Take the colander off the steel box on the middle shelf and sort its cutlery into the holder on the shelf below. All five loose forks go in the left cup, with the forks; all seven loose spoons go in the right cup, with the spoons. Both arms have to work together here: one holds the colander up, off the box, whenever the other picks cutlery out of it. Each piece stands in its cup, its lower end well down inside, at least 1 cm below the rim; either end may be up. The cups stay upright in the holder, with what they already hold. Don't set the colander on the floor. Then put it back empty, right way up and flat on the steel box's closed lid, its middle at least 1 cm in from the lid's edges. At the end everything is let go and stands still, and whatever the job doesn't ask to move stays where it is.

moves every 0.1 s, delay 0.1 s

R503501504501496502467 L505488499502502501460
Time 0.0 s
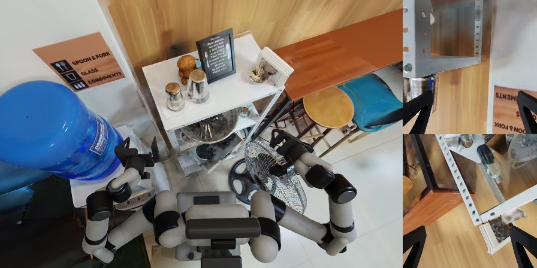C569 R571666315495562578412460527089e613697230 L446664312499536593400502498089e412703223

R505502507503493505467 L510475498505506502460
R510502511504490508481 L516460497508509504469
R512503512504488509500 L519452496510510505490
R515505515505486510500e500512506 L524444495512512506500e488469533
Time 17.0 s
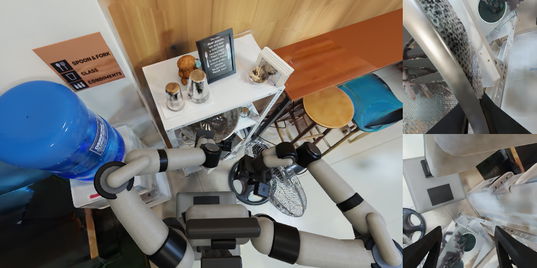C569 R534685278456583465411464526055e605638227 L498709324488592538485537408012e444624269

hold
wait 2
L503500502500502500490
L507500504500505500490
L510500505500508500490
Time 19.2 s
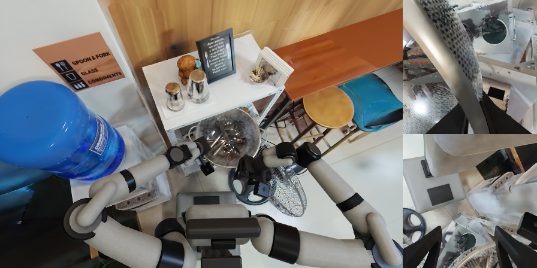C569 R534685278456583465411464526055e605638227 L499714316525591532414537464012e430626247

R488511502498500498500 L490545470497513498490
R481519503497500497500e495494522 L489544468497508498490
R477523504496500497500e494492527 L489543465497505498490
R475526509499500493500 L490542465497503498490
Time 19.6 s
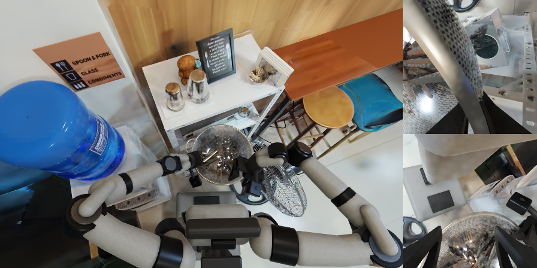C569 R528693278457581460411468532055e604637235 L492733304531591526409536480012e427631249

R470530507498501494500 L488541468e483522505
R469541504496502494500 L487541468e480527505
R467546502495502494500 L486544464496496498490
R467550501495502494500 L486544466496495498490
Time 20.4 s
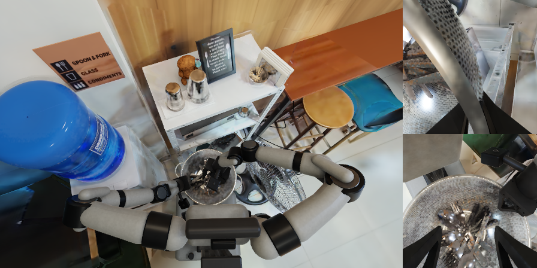C569 R506725283467584458410486542055e593639272 L478765287528591530410536474012e415651253

R479556506498501495500 L491546473497491497490
R482558506499501495500 L495545473496491497490e492547510
R483558506499501496500 L498543475497491497490e492549504
R485558505499501496500 L499540474497489497490
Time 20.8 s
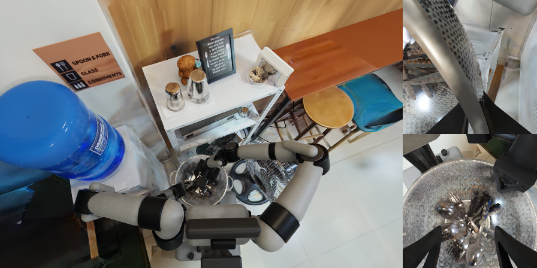C569 R498747286472586458411494546055e583651290 L472783281525591533415537463011e412666258

R487559505499501496500 L498539469496490498490
R489554503 L507532472496491497490
R490550502500500499500 L513526476497492496490e500538493
R492544501500500499500 L513522476498493497490e499534489
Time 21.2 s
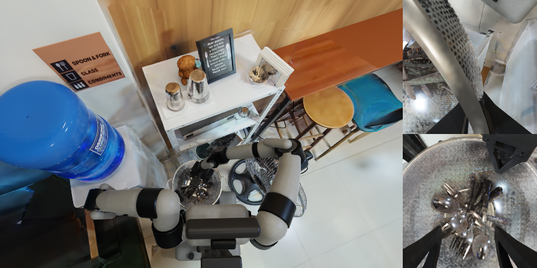C569 R494770289475587457412498548055e574668299 L468798275520591536421537452011e412682259

R493539500500500499500 L509519472497494498490
R495531499 L508516469496495499490
R496526499 L513511475497496498490
R497515500 L516503487498498496490
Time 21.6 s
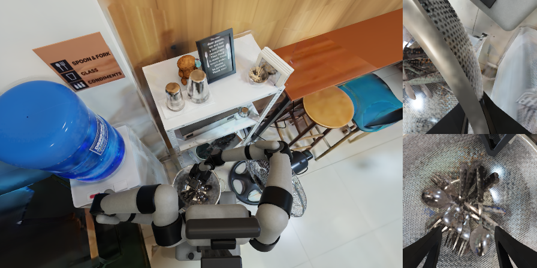C569 R492784290476587457413500549055e569679301 L468806267517592536424535446011e412692256

R498505499 L513500492498499496490
R498501500 L509499493
L508499491
L509499490498500498490
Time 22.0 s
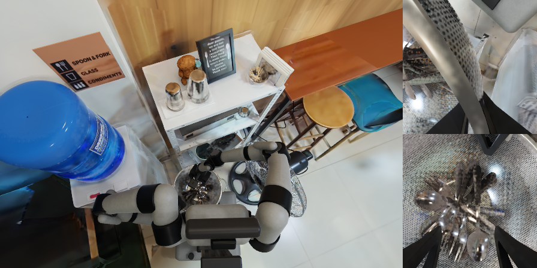C569 R492787289476587457413500549055e569682302 L469806267517591537425537445011e412694256

L509499490498500498490
L509499492
L506498496
L503499498
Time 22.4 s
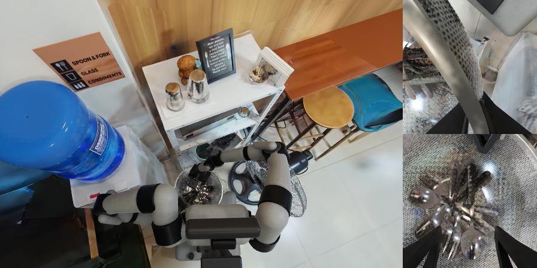C569 R492787290476587458412500548055e568682302 L471806266519591536425537445011e413694256

hold
hold
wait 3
R498511498498500500463
R496522496497501501463
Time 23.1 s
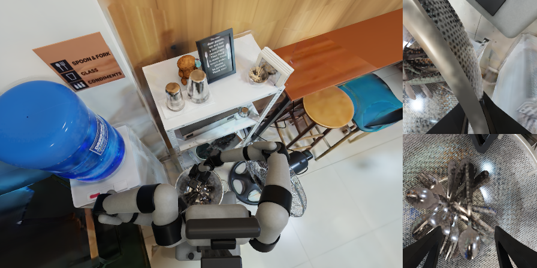C569 R492788290476587457412500548048e568683302 L471806265519591536426537445011e413694256

R496529494496501502477
R494530494496500502500
R496526497
R495518497
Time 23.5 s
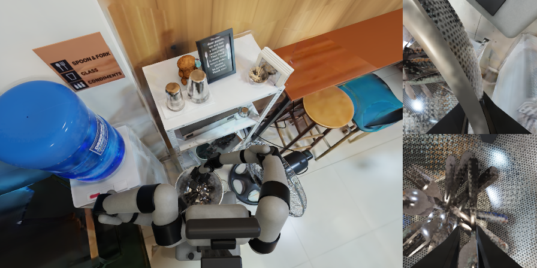C569 R492800288476585454412501548017e565692301 L471806265519591536426537444011e413694256

R495507500
R496501502
R497498503
R497498503
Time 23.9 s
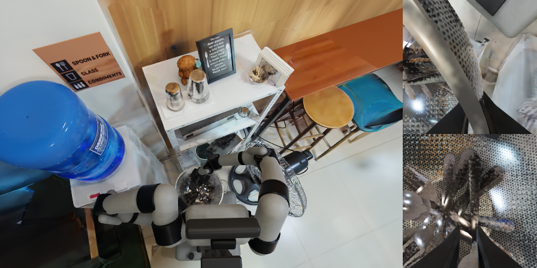C569 R491803287476585453412502548017e564696300 L471806265519591536426537444011e413694256

R498498503
R498498503
R499499502
hold
hold
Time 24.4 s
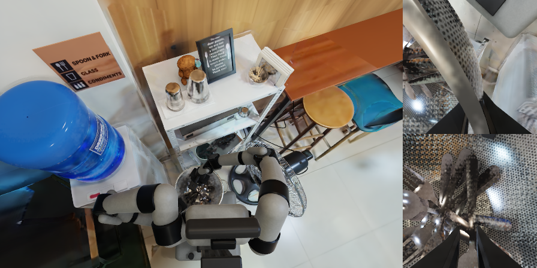C569 R491803287475585453412501548017e564696300 L471806265519591536426537444011e413694256

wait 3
R499503502
R497505503
R497508501
R498508498
R499507498
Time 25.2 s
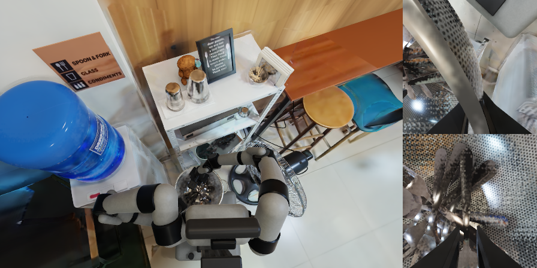C569 R490805289475585454413501549017e563698300 L471806265519591536426537444011e413694256

R499506499
R499504499
R500504498
R501503499500500500482
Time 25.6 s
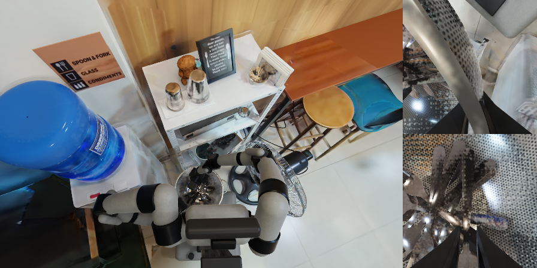C569 R489807288475585453412500548017e562699299 L471806265519591536426537444011e413694256

R501503499500500500482
R502502499500500500494
R502502500500500500495
R502502500500500499495
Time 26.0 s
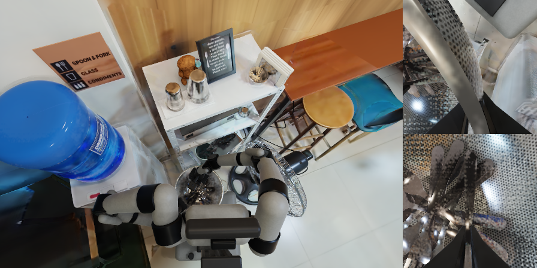C569 R489807288475585453412500548005e562699299 L471806265519592535426537444011e413694256

R501497500
R501493499
R501487500
R501483500
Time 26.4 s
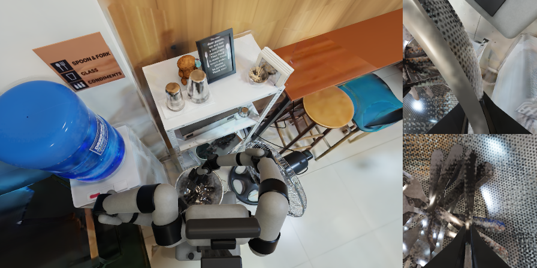C569 R488805287474584453412500548005e562699299 L471806265519591536426537444011e413694256

R504489503
R504496502
R503499500
R502499499
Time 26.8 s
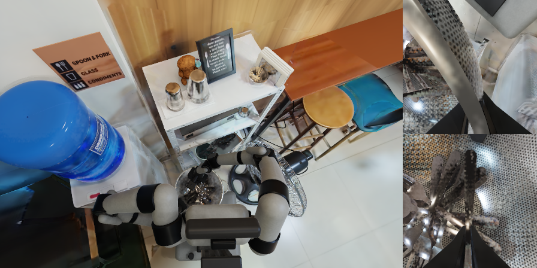C569 R488802288474585453412499548005e563696300 L471806265519591536426537444011e413694256

R503499499
R502499499
R502499500
hold
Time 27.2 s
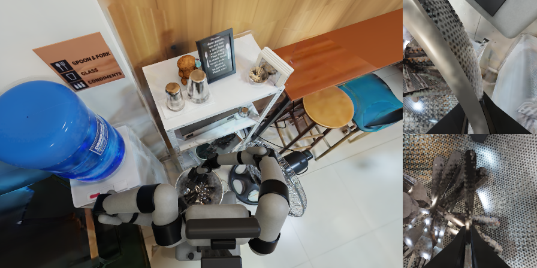C569 R488802288474584453412500548005e563696300 L471806265519591536426537444011e413694256

hold
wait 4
R502489501502502500495
R504477501504503501495
R508469506509505501495
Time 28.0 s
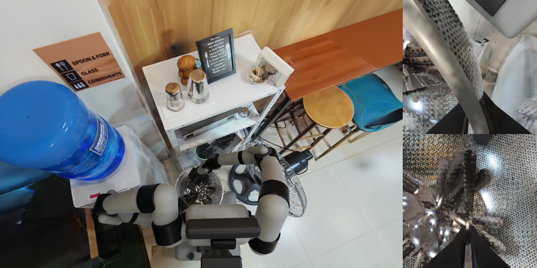C569 R489799287474585454413500549005e565693300 L471806265519591536426537444011e413694256

R513467510514508501495
R518467511517510501495
R521467514519511500495
R524469518522512499495
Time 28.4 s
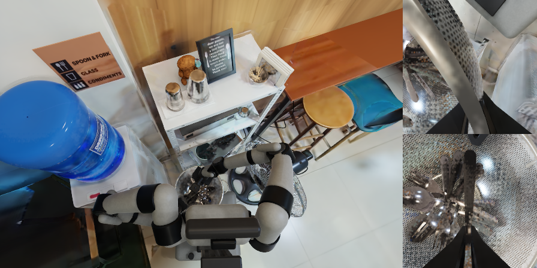C569 R495786289469592474419489557005e573679300 L471806265519591536426537444011e413694256

R525469520524511499495
R527472524525510499495
R528474527526509498495
R530479531526508496495
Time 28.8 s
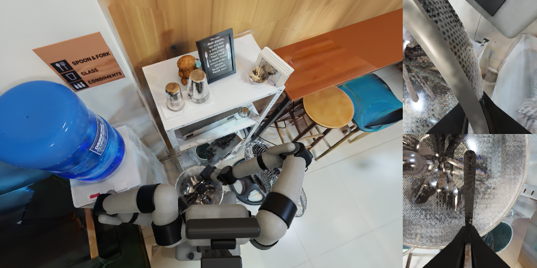C569 R506775297470595510428470563005e580667296 L471806265519591536426537444011e413694256

R529483532525507496495e511499492
R530487537526506495495e509507495
R532492536525506494495
R532499536523505492495
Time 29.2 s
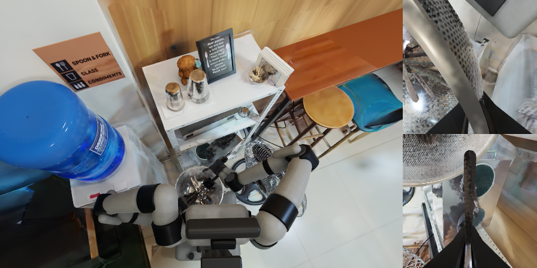C569 R519768312480586548432453556005e583665293 L471806265519591536426537444011e413694256

R531502543524504491495
R527507548523503490495
R524512548522503489495
R518518551520503489495
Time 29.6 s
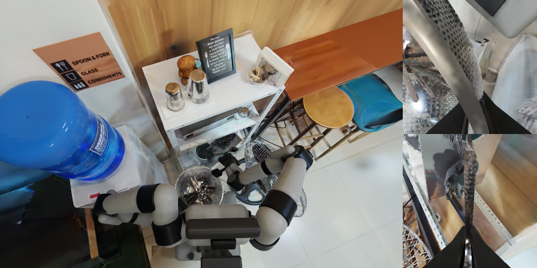C569 R535769331498567575429447545005e581673295 L471806265519591536426537444011e413694256

R511524551517502489495e481544508
R498528553512501490495e472542508
R494533550507502489495
R488533549500497487495
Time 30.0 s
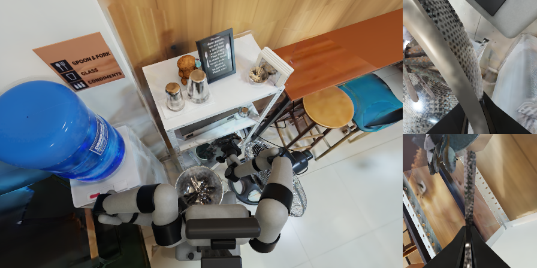C569 R543779353512547587421452537005e573687298 L471806265519591536426537444011e413694256

R483531548495493486495
R487520540491488485495
R493510532489485485495
R494510521488484486495e500493502
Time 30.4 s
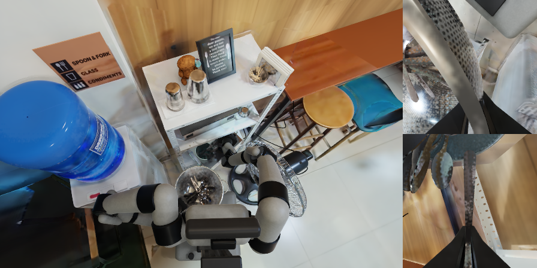C569 R540791370514553584409473533005e560693301 L471806265519591536426537444011e413694256

R495504524491485488495e504496501
R494515515492487490495
R497521510494488491495
R488525505495489494495
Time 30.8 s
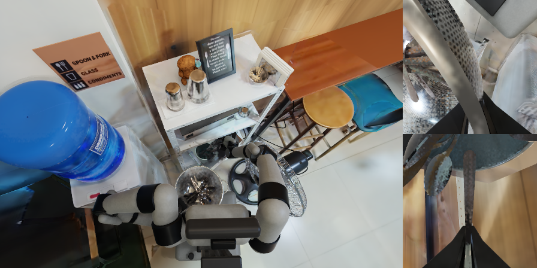C569 R540794379509561579402493516005e559692301 L471806265519591536426537444011e413694256

R475531495495489497495
R476527494497492499495e494525494
R483520496498494499495e499521494
R495513497499498500540
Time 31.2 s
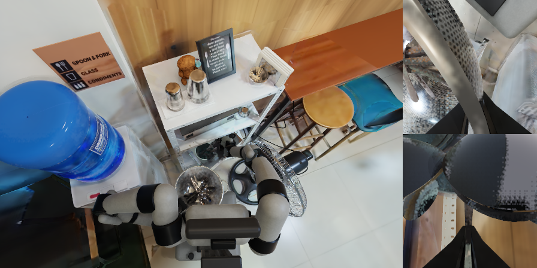C569 R533803379502564577400499503005e555699299 L471806265519591536426537444011e413694256

R504507499500500499540
R500504499500500500540
R497502499500499500522
R497502499500499500509
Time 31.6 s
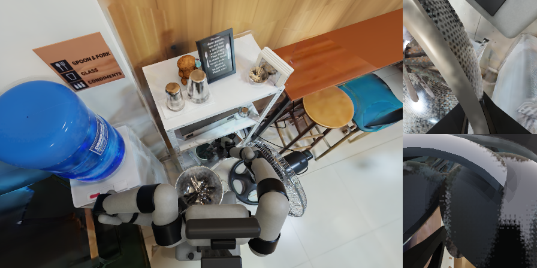C569 R534806378502564577400500503050e555701299 L471806265519591536426537444011e413694256

R496502499
R498502499
hold
hold
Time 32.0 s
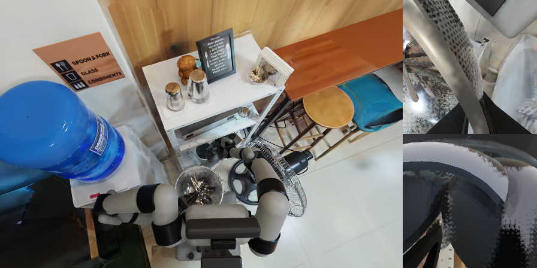C569 R534806378502564577400500503055e555702299 L471806265519591536426537444011e413694256

hold
hold
hold
R499497491496500500500
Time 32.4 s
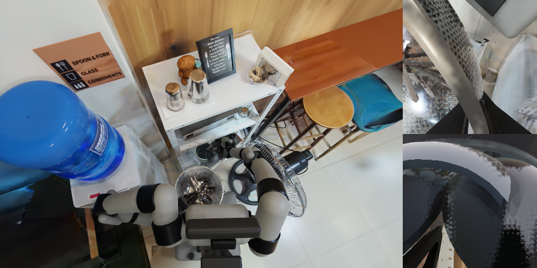C569 R534806378502564577400500503055e555701299 L471806265519591536426537444011e413694256

R499493483493500500500
R499488474489499500500
R508483472487499499500
R508482465483498500500e532461501
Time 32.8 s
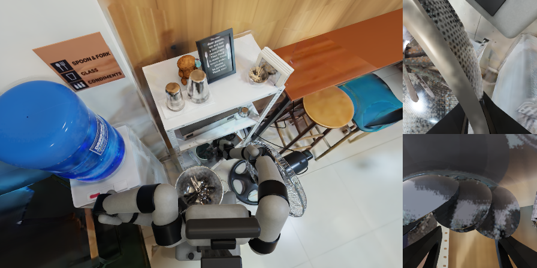C569 R530805368499574568400498501055e560694300 L471806265519591536426537444011e413694256

R504482461480496501500e532462498
R503481459477496503500
R501479459476496504500
R493478462476496507500
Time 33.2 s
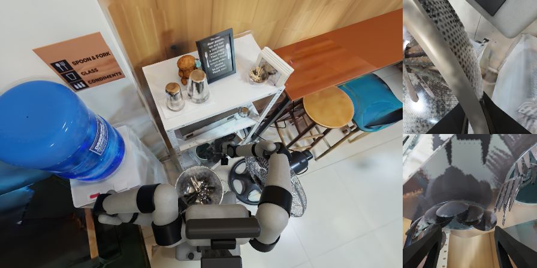C569 R531800349495592540400497495055e570680301 L471806265519591536426537444011e413694256

R490480461476496508500
R489481462475498508500e510487496
R488481461474500508500e508493497
R485481461475503507500
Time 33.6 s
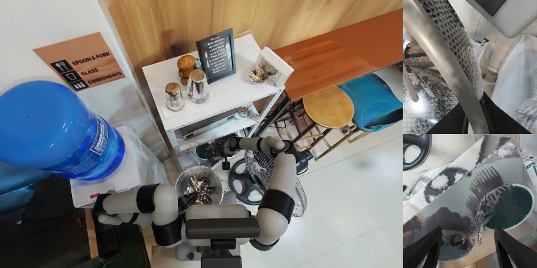C569 R526792332484599503402484493055e573672300 L471806265519591536426537444011e413694256

R485482462475505505500
R483480467476509503500
R478479470477513502500
R475480468478516500500
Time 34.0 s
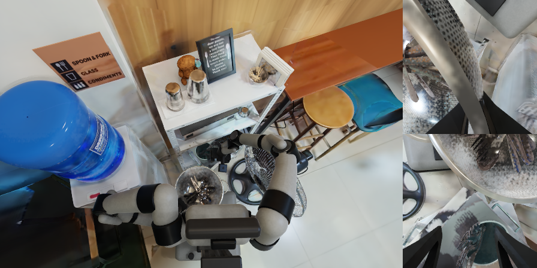C569 R519784317477593471403479510055e573672300 L471806265519591536426537444011e413694256

R474482470480518497500
R473486469484520495500
R474489469486522494500
R478498464490522492500
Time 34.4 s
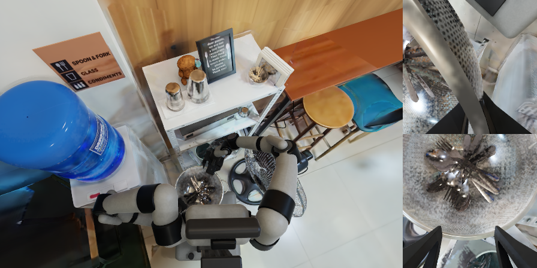C569 R507777304469584455410489541055e574671300 L471806265519591536426537444011e413694256

R481506463494522491500
R484513461498518494500
R487518464502514495500
R493520469503510496500
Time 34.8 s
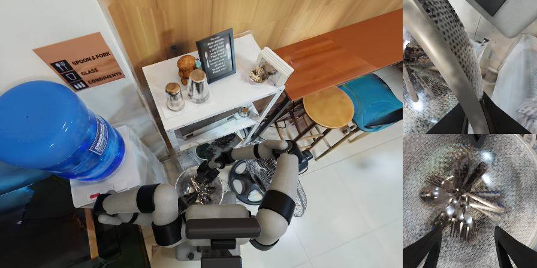C569 R500781292466586461425500566055e574672299 L471806265519591536426537444011e413694256

R493517469502505499500e502521499
R497509483e504514498
R499503491
R502500498
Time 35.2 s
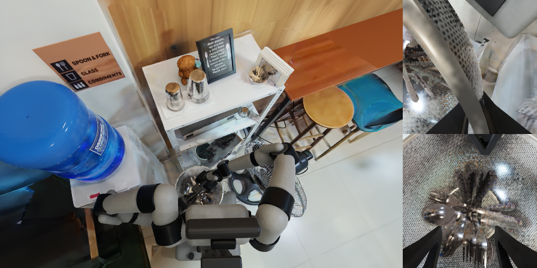C569 R498787281465587464429501571055e574678299 L471806265519591536426537444011e413694256

R502500500
R502500501
R502500500
hold
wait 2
